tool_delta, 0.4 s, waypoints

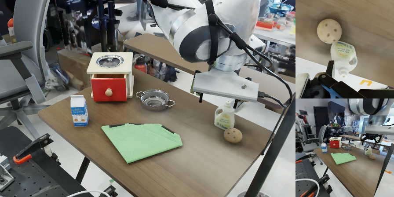R 195 450 632, 8 96 28, -96 -1 28, 88. Camera 568, 0 57 82, 100 0 0

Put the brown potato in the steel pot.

R527449538498494492501
